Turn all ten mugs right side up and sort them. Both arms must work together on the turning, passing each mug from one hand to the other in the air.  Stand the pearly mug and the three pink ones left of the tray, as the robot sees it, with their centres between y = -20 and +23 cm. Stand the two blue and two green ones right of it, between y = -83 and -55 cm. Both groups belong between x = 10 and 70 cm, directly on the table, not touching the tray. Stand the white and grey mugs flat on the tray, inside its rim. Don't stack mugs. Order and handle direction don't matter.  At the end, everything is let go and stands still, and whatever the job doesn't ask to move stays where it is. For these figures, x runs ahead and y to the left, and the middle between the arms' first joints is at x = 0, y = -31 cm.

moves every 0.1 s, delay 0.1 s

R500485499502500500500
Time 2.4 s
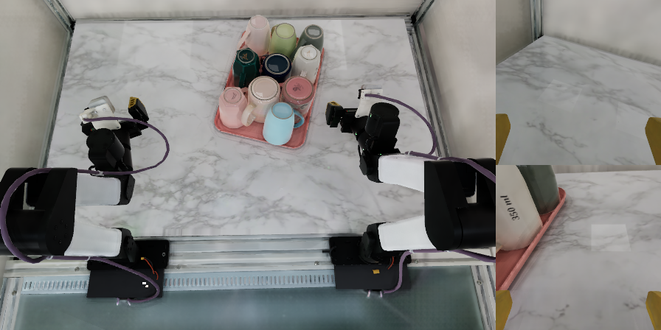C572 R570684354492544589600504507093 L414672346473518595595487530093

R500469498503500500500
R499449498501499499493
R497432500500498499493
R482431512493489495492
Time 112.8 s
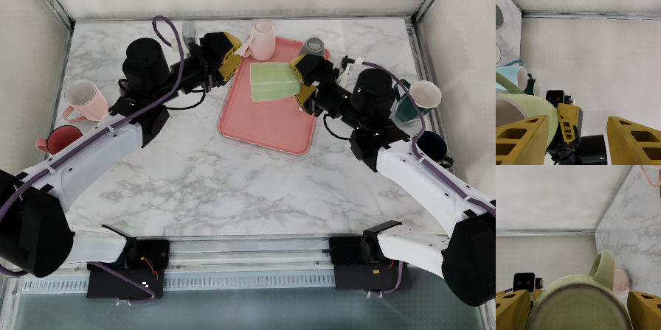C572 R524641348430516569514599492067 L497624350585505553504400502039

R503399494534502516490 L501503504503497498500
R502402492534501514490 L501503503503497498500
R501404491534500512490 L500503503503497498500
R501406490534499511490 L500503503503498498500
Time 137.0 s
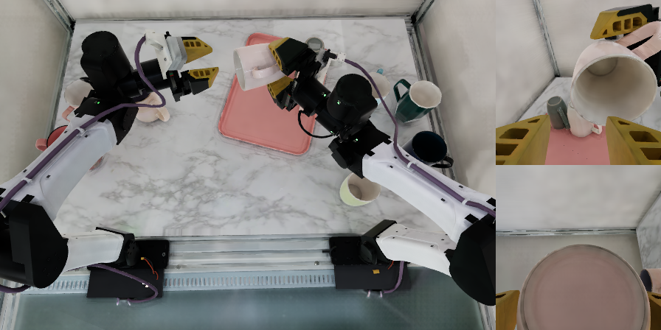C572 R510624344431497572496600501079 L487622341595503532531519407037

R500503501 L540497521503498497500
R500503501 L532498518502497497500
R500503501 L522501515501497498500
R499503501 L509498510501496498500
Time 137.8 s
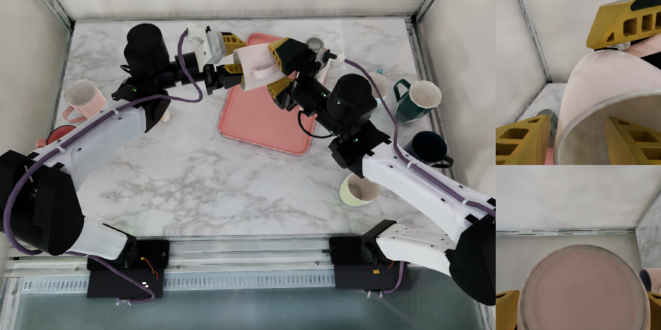C572 R510624344431497572496600501079 L502624345596503528527519406037

L499495506501496498463
L499496504500497498484
R501498501501501500460 L501498499500500499495
R501499501501501500460 L501498499500500499495
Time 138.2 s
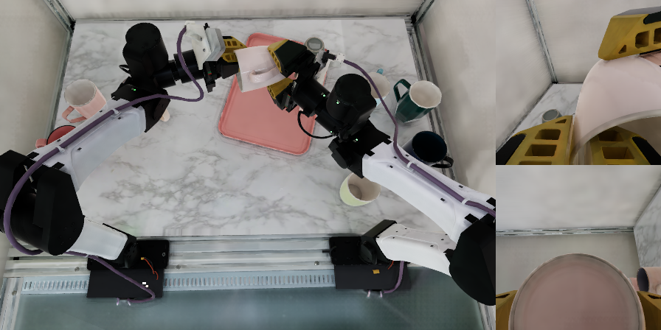C572 R509625344430498572497600500075 L501624347595502531530519407006

R501499501501501500460 L501498499500500499495
R501499501501501500519 L501498499
R501499501501501500519
R501499501501501500517
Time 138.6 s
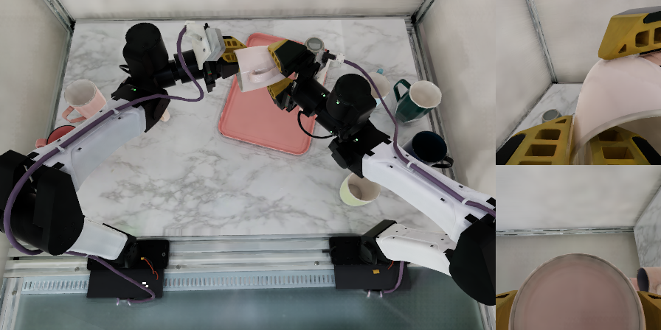C572 R509624344430497572496600501083 L502624347595502531530519406006

R500504501 L499497500
R500505501 L498496500
R500505501 L498496500
R503503498498499498500 L492489494504501499495
R507500494499498498500 L487483488505502498495
R517509495496497492500 L476491483502501502495
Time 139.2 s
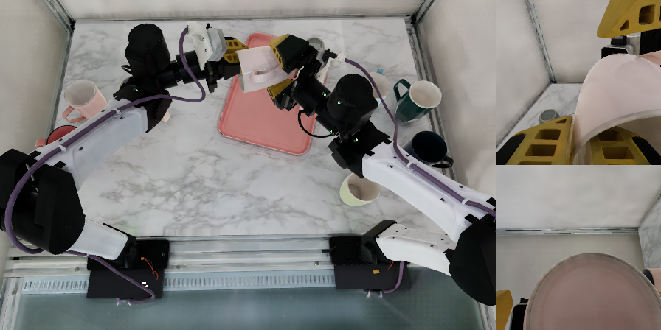C572 R509623344431495572495600502092 L502624346595502531530518406006

R527516496493495487500 L465497480500500505495
R533527503489496478500 L454513477493499515495
R528538507485494471500 L452529475486500523495
R520542508482493466495 L446547472479500532495
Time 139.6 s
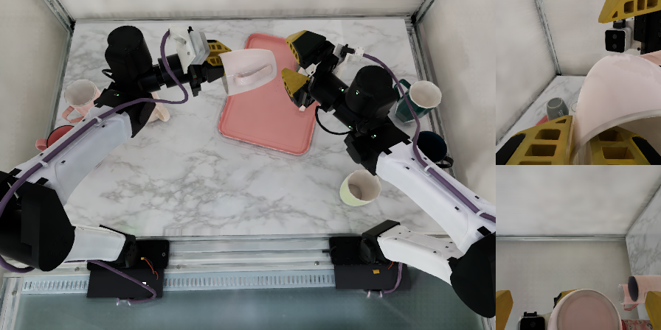C572 R519624347432505574506600499092 L492625345593508535534518408006

R518545507481492463495 L441557471475500538495
R517553508478492460494 L434554468475499540495
R520560507476493459500 L426551465476498543495
R523561505475493459500 L422553462475498545495
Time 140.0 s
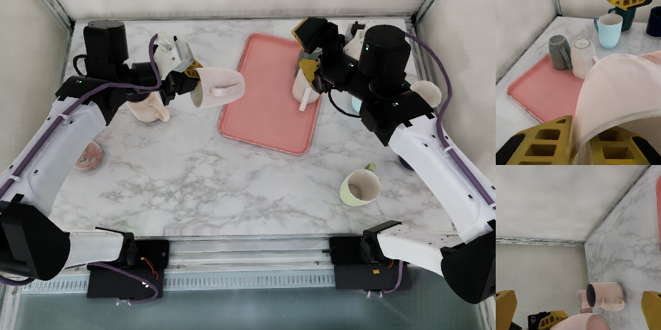C572 R525627354437532571536593491086 L475637343582543538536513408006

R526559504476495459500 L421556460473498544495
R530557504477496458500 L424560458470498543495
R532555503477497458500 L427557457469498541495
R535554502476497457500 L429550458470497539495
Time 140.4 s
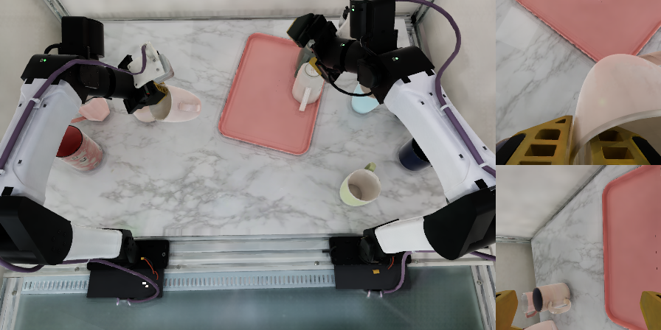C572 R529636361451561562566573481085 L452652340551579534541512410006

R536552501476498457500 L429544460471496538495
R535551499476497457500 L435538462473496534495
R535550497475497458500 L441534464474497530495
R531552496476497462500 L456529469479498522495
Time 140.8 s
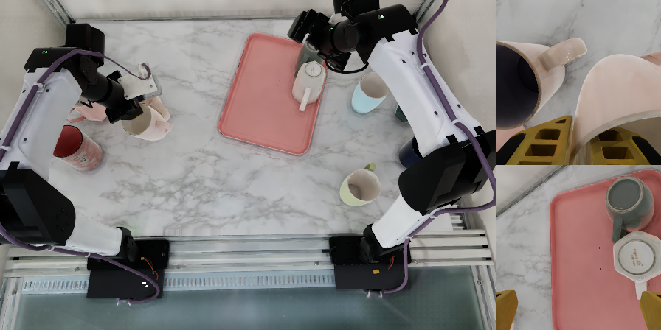C572 R536645370477581554587542474085 L432667336515597519545511411006

R526554495477497465500 L469526472482500515495
R521553490479497472500 L483529472484501508495
R517549488482497478500 L492536473486502503495
R513537484485498485500 L496536472486502500495
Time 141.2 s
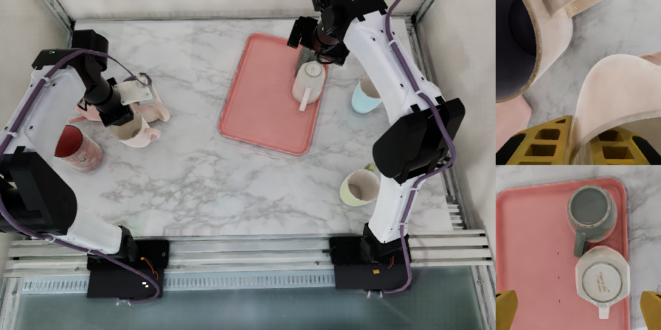C572 R541657375499590543595515472085 L423674335499599512547511412006

R510526484487498489500 L497531473487502499495
R508520483488498492500 L498521475488503499495
R507519483489498492500 L498514475488503499495
R506518482489499493500 L499509474488503499495
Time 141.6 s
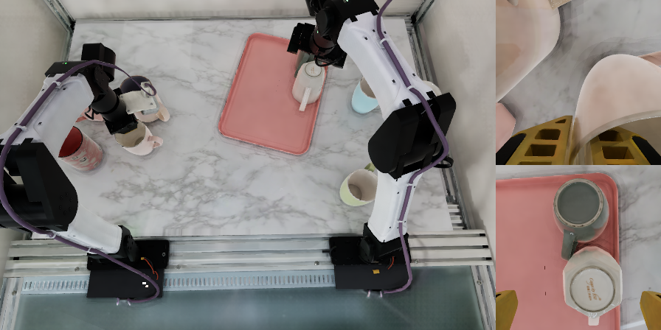C572 R542661375504591541596509472085 L422682334498600509547509412006

R506518483489499493500 L499508473488503499495
R506518482489499493500 L499508472487503499495
R506518482489499494500 L499507471487503499495
R505516483490499494500 L499507472487503499495
